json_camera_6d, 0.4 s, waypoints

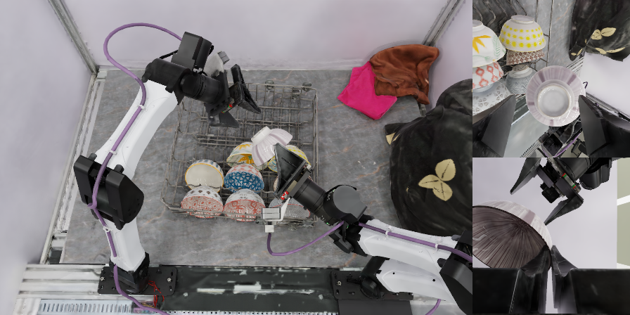R 94 -16 793, -78 -61 13, -3 -17 -98, 4. L 20 -103 844, 73 15 66, 67 -36 -65, 73. Camera 978, -2 -48 -88
{"right": {"position": [0.094, -0.016, 0.793], "rotation": [-0.623, 0.773, -0.121, -0.025, -0.174, -0.984], "gripper": 0.004}, "left": {"position": [0.020, -0.103, 0.844], "rotation": [-0.143, -0.920, 0.365, 0.666, -0.362, -0.652], "gripper": 0.073}}

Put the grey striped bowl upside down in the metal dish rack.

{"right": {"position": [0.094, -0.019, 0.790], "rotation": [-0.628, 0.769, -0.123, -0.021, -0.175, -0.984], "gripper": 0.000}, "left": {"position": [0.036, -0.099, 0.831], "rotation": [-0.133, -0.888, 0.440, 0.620, -0.421, -0.662], "gripper": 0.074}}
